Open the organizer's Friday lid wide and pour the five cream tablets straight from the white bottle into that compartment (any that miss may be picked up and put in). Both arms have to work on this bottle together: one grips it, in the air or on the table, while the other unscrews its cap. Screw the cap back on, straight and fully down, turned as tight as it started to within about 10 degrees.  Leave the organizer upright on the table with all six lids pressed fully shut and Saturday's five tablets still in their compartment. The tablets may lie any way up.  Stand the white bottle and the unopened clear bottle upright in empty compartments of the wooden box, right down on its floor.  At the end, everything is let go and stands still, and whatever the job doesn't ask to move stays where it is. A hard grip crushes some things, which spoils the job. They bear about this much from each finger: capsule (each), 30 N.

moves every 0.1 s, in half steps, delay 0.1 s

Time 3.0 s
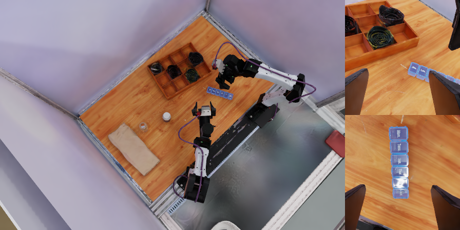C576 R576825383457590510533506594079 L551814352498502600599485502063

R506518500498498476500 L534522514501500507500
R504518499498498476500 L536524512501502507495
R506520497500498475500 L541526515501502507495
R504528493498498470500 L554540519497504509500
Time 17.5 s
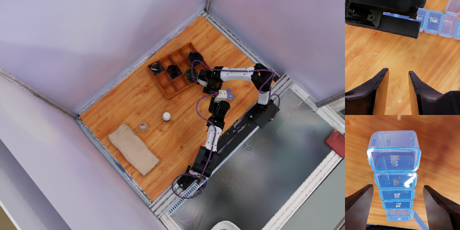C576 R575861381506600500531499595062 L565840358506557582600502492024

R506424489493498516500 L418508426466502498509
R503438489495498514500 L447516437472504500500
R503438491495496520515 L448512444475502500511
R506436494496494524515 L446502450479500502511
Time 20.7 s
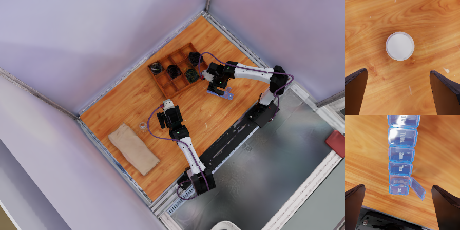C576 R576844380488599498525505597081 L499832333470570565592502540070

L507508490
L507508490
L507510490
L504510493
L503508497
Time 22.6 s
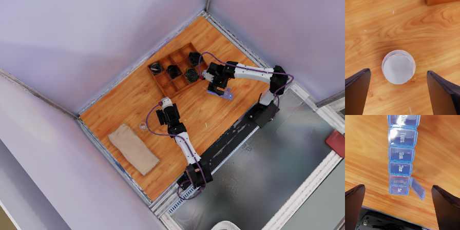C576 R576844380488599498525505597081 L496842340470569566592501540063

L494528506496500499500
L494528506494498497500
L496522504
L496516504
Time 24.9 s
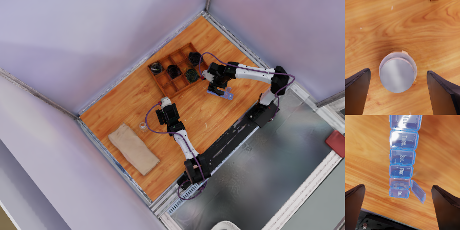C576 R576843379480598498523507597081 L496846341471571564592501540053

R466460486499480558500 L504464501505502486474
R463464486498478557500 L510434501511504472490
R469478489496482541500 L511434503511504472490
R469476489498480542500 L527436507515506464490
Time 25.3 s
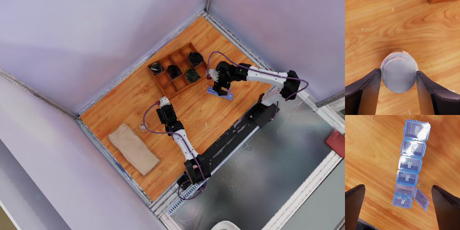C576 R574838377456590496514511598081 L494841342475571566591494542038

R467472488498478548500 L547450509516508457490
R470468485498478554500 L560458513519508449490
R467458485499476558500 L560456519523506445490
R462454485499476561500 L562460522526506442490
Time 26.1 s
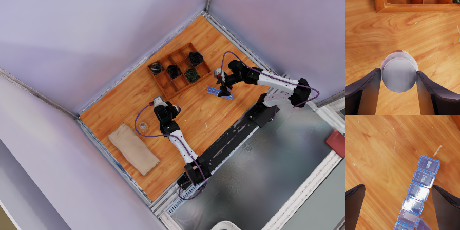C576 R570832374424563485494515599081 L505829348504560580577448535035

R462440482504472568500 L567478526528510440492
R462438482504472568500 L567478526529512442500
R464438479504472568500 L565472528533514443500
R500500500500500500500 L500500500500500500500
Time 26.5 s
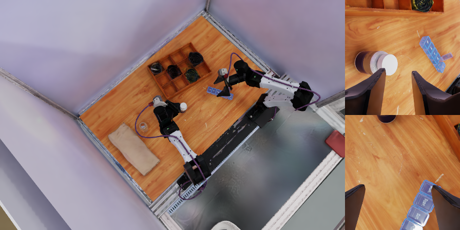C576 R567828372411541478481512597081 L513826353519546587561425526027

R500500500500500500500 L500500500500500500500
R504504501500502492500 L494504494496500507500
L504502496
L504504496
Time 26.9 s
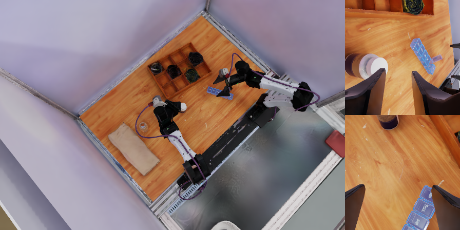C576 R567828372411541478482513598081 L513825354518545587560425527027

L504504496
L507516487490504516506
L511528480481506529506
L514532474476508541511
L518524476477512550507
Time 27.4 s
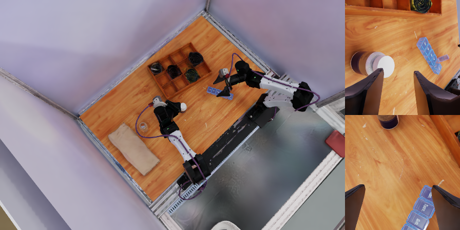C576 R567828372412541478482512598081 L513830352515553584565431532034

L518512479482516555511
L513504481485518558507
L510504481485518558511
R499496501 L510504481485518558507
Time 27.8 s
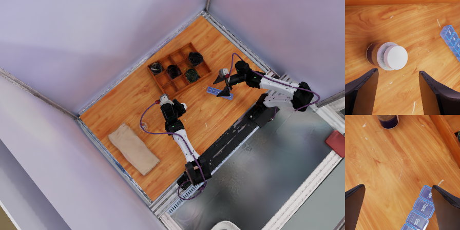C576 R567828372412541478481512598081 L516833350507562578582451531046

L510504481485518558511
L510502481485518558507
L507500484485518558512
L507496484485516558508
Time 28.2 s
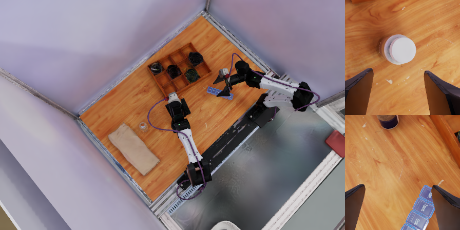C576 R567828372412541478481512598081 L519835348498569572593475526059

L507494487489516548512
L507490490493514535507
L506488491496512527505
L508486494499512521500
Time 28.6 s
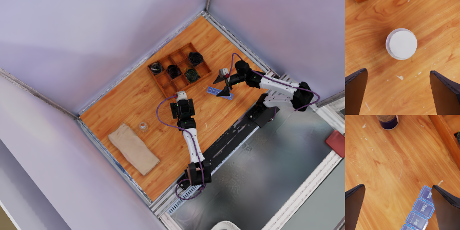C576 R567828372411541478481512598081 L520837347491572569598493520070

L516486496499514518500
L517486497499514516500
L511486497499512513500
L506484497502508510500
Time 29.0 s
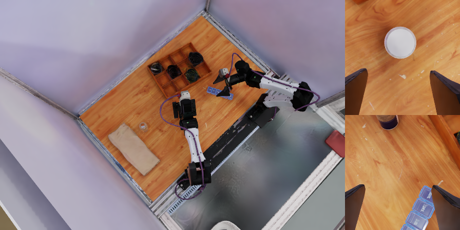C576 R567828372411541478481512598081 L522837346491572568599499515070

L503484497501506507500
L503484497501504507500
L504484499503504506500
L504484499503504506500
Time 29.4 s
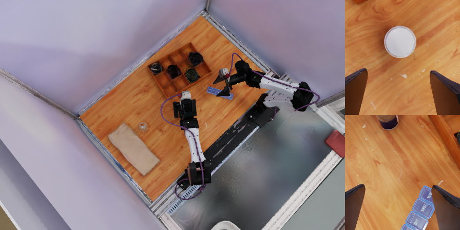C576 R567828372411541478481512598081 L522837346490573568599500514070

L504484499501504504500
L503488500
L500494500
hold
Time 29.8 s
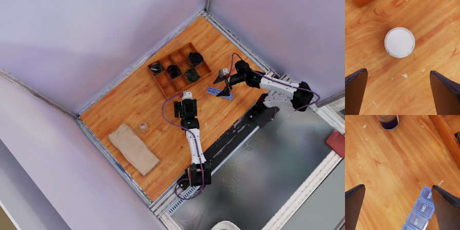C576 R567828372411541478481512597081 L523834347490571569599502513070

L500506497
L501504499
L501504499
L501504499
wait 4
L497514523506500500496
L495522542508500500500
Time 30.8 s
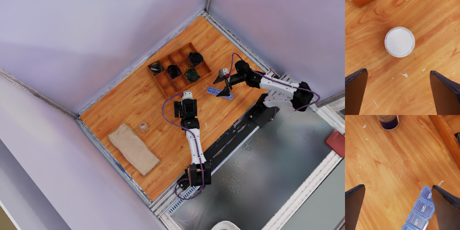C576 R567828372411541478481512597081 L523835346490572569599502512070

L495526551510500501500
L495542548506500500495
L495542540503500500495
L495538534
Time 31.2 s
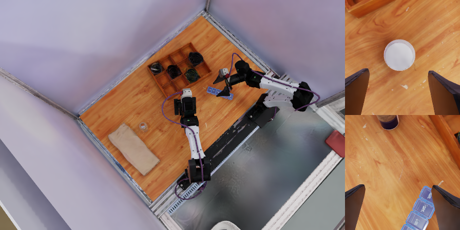C576 R567828372411541478481512597081 L522838352490569571599502512063

L496532524
L497530517500500500500
L497530511497502500500
L497534509
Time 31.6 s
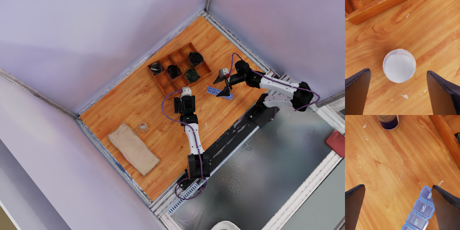C576 R567828372411541478481512597081 L522840355489569572599502513063

L499538507493500499500
L499538507
L499534507
L499526507
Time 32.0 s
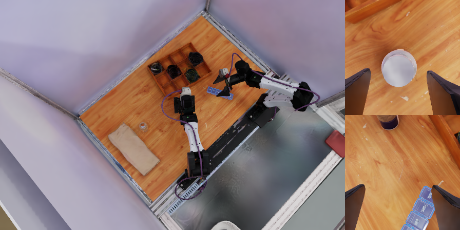C576 R567828372411541478481512597081 L521844355490571570599502512063

L499522504
L497520503
L499522501
L499522501
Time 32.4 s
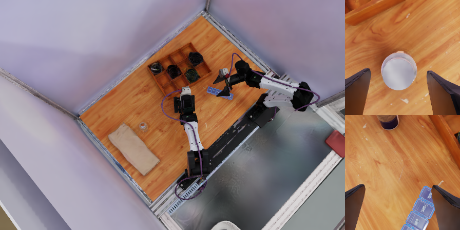C576 R567828372411541478481512597081 L521844356490570570599502512063

L500522500
L499522499
L500516497
L500508497
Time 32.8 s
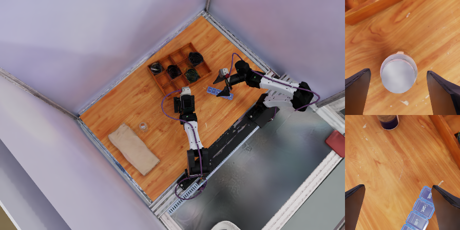C576 R567828372411541478481512597081 L521846356490571569599502512063

hold
hold
hold
hold
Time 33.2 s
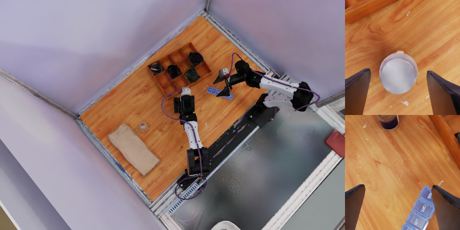C576 R567828372411541478481512597081 L521847356490571570599502512063

R493488496500494517500 L499496499
R487474490499488533500 L499494499
R481462485501484548500 L499494499499500499464
R480458480499482552500 L499494499499500499464
R479450479499480558500 L504464499501500484474
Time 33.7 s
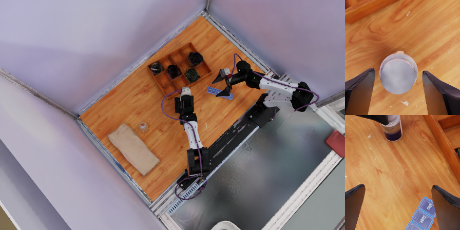C576 R565825371408527472473508596081 L521847356490571570599502512038

R477442480501478559500 L510434498504500467489
R486454486501484545500 L510434498505500469489
R496460490500490531500 L511424506512498462489
R503466494502496521500 L518424507518496456490
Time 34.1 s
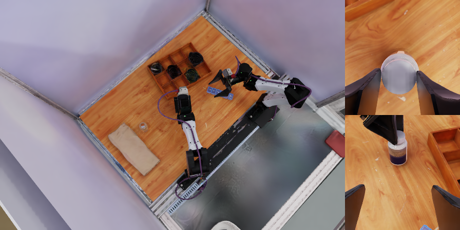C576 R561819369407507464464501593081 L521843356496572569599491514038

R507484496500500511500 L521426510519496446490
R507500499 L521424512523494442490
R507508499494504500500 L524424515525494440490
R506510500494504497500 L527422518526496439490
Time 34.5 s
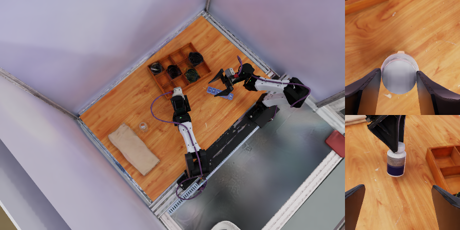C576 R562817368407502462462498593081 L522839356510568573593468518038

R504504501 L530426518528496437490
R501500504 L528434514526496439490
L531438511528498437490
L531436511529500439490
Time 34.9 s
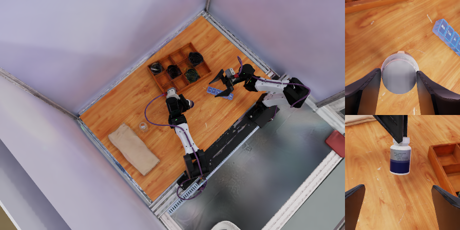C576 R562817368407502463463500593081 L524834358522557579580442519038

L528428514533502440490
L526424514535502442490
R500504500 L521432512529504456490
R500504500 L520444508522500454490
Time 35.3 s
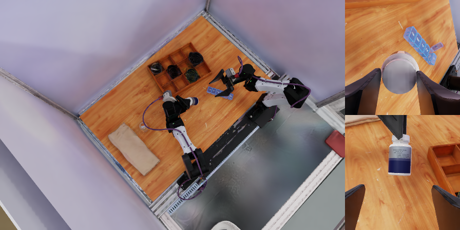C576 R562817368407502463463499593081 L527829359532540586561422514038

R500504500 L517456505516498452490
R499504501 L516466501513496443490
L513468501513496440490
L514464505518496439490
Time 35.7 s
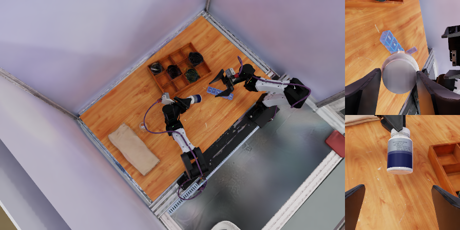C576 R562817368407502463463500593081 L529827360536528589541410512038

L514456505520496439490
L513450507522496440490
L513446507522496440490
L509448506519500457490
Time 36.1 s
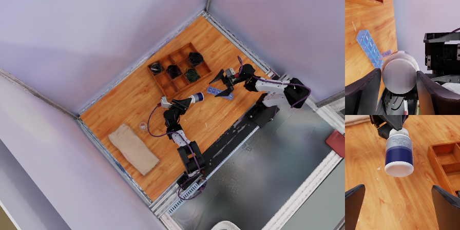C576 R562817368407502463463500593081 L530826360537513592513401509038

L506452503517502474490
L504456501513502487490
L506466500511504494490
L506478500507504496490
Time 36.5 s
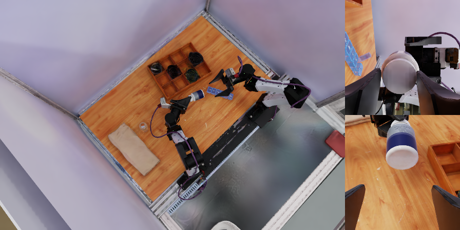C576 R562817368407502463463500593081 L530821361536504593502400504038

L506484500506504497490
L504490499
L503496500
hold
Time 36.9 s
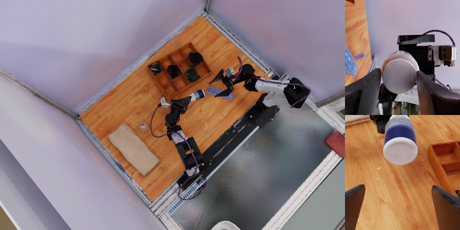C576 R562817368407503463463501593081 L530819361538501593501400501038

hold
hold
hold
hold
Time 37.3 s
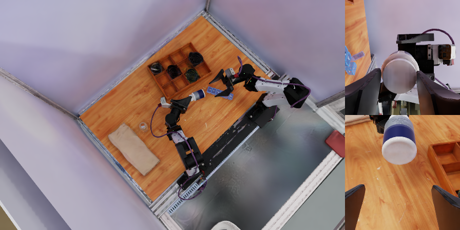C576 R562817368407503463463501593081 L531819361538501593501400501038

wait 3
R470492499503504508500
R442486499506506514500
R443484501506508514500
R438478492504504513495
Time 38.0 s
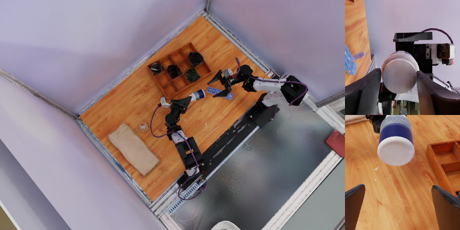C576 R558822367407504464464502593081 L531819361538501593501400501038

R435466492504504516495
R443464492503502514500
R446472489502502510500
R452468492500502508500
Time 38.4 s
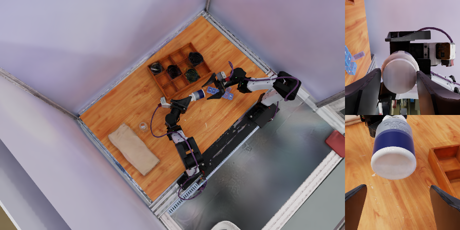C576 R551823365407504464465501593076 L531819361538501593501400501038

R449464489500502508500
R459468493500502508500
R466470492500500508493
R470470490500498508493
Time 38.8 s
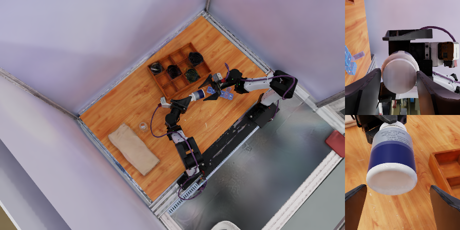C576 R546823364407504465465501594074 L531819361538501593501400501038

R470466488500496508495
R472466486500496508500
R472466486500496508500
R472470486500496508500
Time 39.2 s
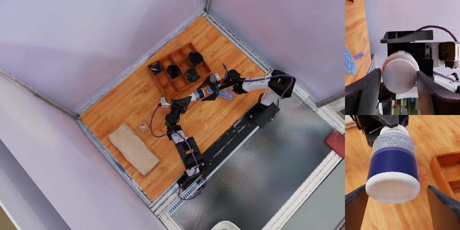C576 R544823362407504463463501593070 L531819361538501592501400501038

R473470488500496508500
R479470490500498508500
R483466495500498508500
R484466496500498508500
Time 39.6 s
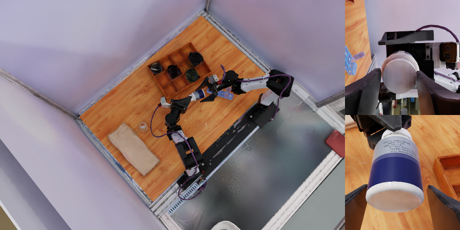C576 R542823361408504462462502593070 L531819361538501592501400501038

R486466497500498508500
R486468497500498508500
R487470496500498508500
R490474496500498508500
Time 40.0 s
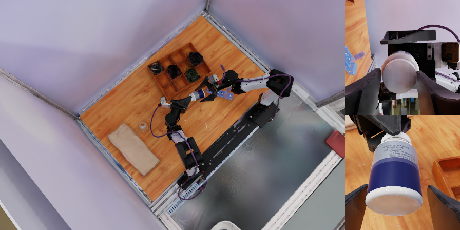C576 R541821361408503462462500592070 L531819361538501592501400501038

R493482496
R497490497
R497494500
hold
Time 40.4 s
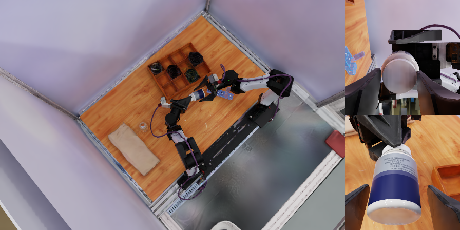C576 R540819360408500461461500592070 L531819361538501592501400501038

hold
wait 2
R501502499
R504502496
R504502496501500499467
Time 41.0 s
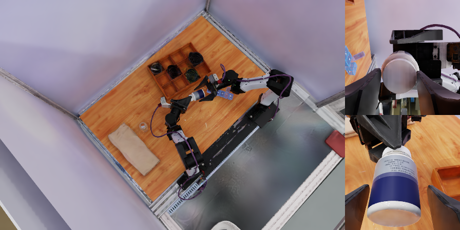C576 R540819360408500461461499592070 L531819361538501592501400501038

R503502497500502497467
R504502499500502497476
R504502499500502497488
R504502499500502497488
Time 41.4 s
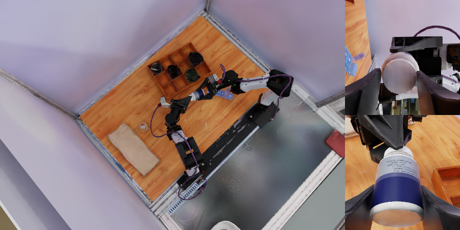C576 R540819360408500461461499592050 L530819361537501593501400501038

R503502500501502499488
R503502500533502512490
R503502500564502526490
R503502500591502539490
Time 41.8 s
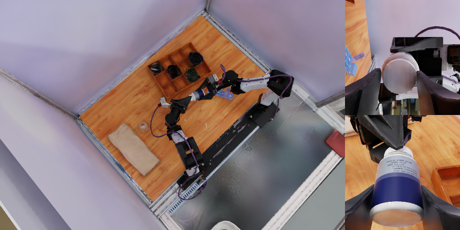C576 R540819360408501462462492592050 L530819361537501593501400501038

R503504500608502547490
R503504500617502550490
R504504501621502551490
R504504501621502551490
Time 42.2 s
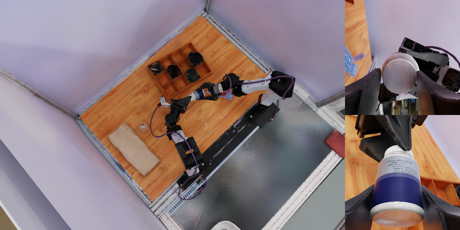C576 R540820359407500463469442576050 L530819361537501593501400501038

R506504500621502551490
R504504501621502551490
R503504500622502552490
R503504500591500539490
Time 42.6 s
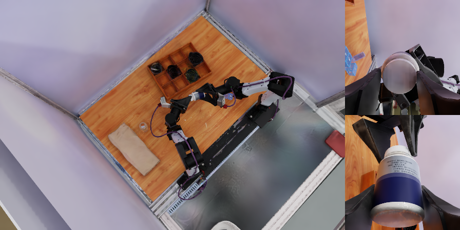C576 R540821359407500463487407533050 L530819361538501593501400501038

R503504500560500525490
R503504500531500514490
R503504500517500508490
R524510507510500504490
